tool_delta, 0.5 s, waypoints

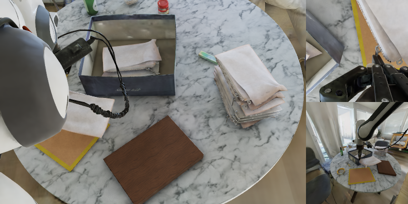R -330 708 550, -2 100 0, -73 -2 -68, 1. Camera 869, -7 83 55, 100 9 0

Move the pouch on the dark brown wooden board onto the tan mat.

R434494521502501534499
